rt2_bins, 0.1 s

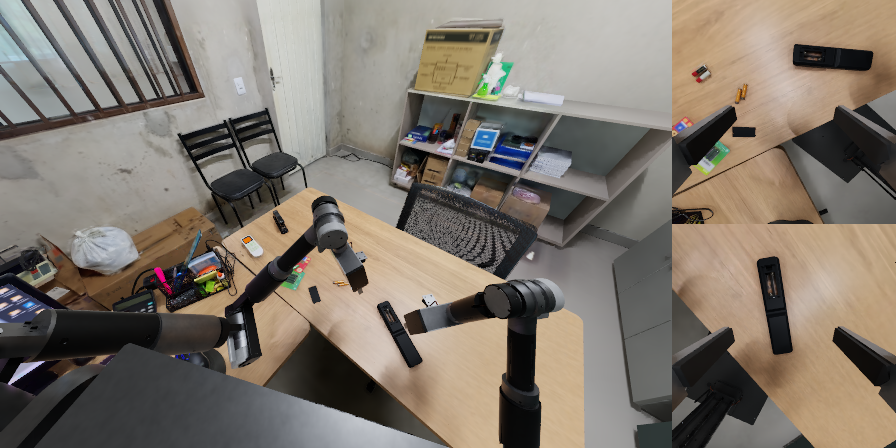R 438 -144 174, 27 14 -95, 44 -90 -1, 82. L 496 61 221, 15 -20 -97, -78 -62 1, 82. Base. Head 14 43. Camera 139 20 766, 71 18 -68, 24 -97 0

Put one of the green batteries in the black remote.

0 128 128 128 128 128 128 0 128 128 128 128 128 128 0 130 129 128 128 128
